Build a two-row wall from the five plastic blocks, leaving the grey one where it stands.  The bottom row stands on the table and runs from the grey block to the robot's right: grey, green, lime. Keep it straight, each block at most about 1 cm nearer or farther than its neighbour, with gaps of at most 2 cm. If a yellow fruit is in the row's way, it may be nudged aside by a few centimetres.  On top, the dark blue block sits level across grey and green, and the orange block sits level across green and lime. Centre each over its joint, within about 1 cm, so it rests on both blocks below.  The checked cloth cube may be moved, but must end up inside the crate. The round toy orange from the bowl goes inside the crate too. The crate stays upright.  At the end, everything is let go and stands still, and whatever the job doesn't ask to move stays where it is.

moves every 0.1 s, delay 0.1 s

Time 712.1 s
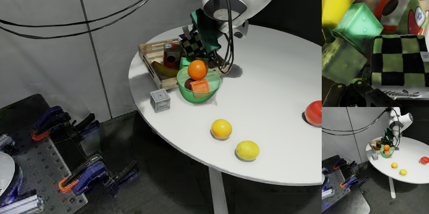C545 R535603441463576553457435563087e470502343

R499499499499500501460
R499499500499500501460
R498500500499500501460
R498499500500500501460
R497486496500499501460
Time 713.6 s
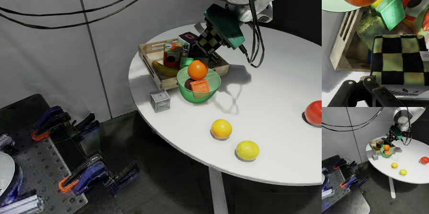C545 R549590426478581554433447552070e469486336

R527505473505489481490
R529504473505489481490
R531503472506489480490
R528502477506490482490
R529502475506489481490
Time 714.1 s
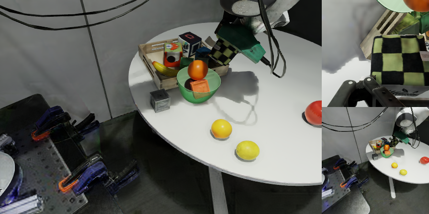C545 R559593414489583555418461541070e471485331

R531502475507489480490
R528501479507490482490
R530501477507490482490
R533502475507490480490
R529502481506491483490
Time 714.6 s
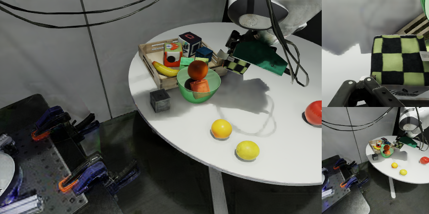C545 R569595403498581558407476530070e474485325

R530510481506492483490
R532518482506492483490
R526529490506493484490
R521536497506494485490
R517528504505496489490
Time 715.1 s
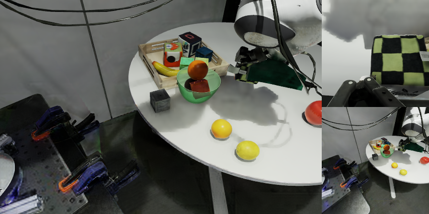C545 R576598394504579561403490520070e477487319

R515526509504497491490
R516521512504498492490
R516516511504499492490
R516515509504499493490
R516515507504500494490
